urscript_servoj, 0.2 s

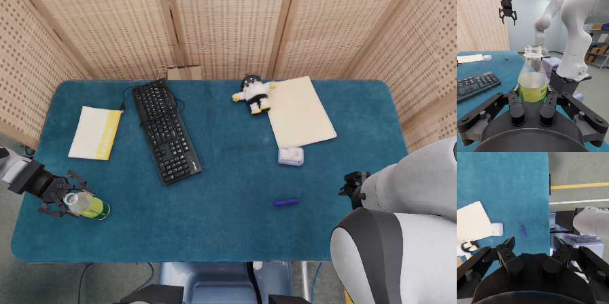R joints 0 -40 0 -154 0 113 45, 328 -247 304, -2 -1 -100, -100 -2 2, 85. L joints 44 39 3 -105 -24 73 119, 328 442 119, -34 -89 -30, -94 34 6, 56. Camera 241 4 854, 36 3 -93, 8 -100 0
servoj([0.0062, -0.6947, 0.0071, -2.6809, -0.0028, 1.9659, 0.7809]) # right
rq_move(0) # right
servoj([0.7600, 0.6811, 0.0537, -1.8252, -0.4165, 1.2815, 2.0731]) # left
rq_move(88) # left

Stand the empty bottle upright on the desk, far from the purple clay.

servoj([0.7743, 0.6836, 0.0408, -1.8246, -0.4232, 1.2659, 2.1248]) # left
rq_move(187) # left
